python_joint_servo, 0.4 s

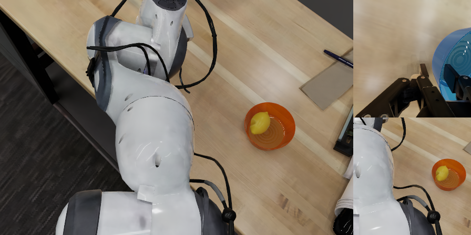R joints 22 41 16 -84 4 132 18, 590 462 31, -5 26 -97, -21 94 26, 30. Camera 204 39 1002, 31 25 -92, 62 -78 0
arm.servo_j([0.380, 0.718, 0.286, -1.470, 0.067, 2.295, 0.323])
arm.gripper.move(0.030)

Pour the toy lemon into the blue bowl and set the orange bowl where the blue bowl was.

arm.servo_j([0.309, 0.590, 0.308, -1.494, 0.089, 2.177, 0.274])
